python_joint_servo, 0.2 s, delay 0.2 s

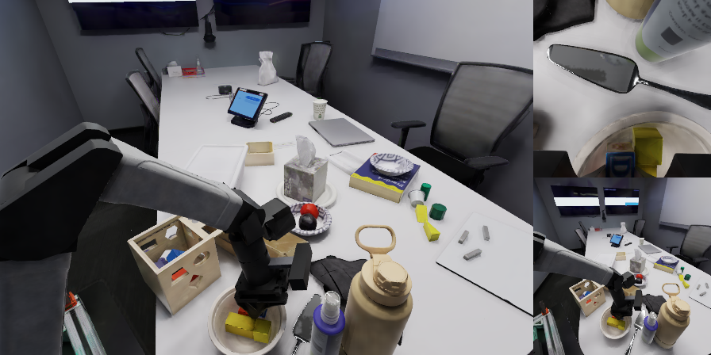R joints -9 113 71 -41 17 49, 340 -73 42, 7 -30 -95, -87 -49 9, 27. Camera 135 -328 561, 60 60 -52, 69 -72 -4
arm.servo_j([-0.165, 1.979, 1.239, -0.711, 0.290, 0.863])
arm.gripper.move(0.027)

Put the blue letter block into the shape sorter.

arm.servo_j([-0.154, 1.884, 1.385, -0.945, 0.293, 0.853])
arm.gripper.move(0.019)
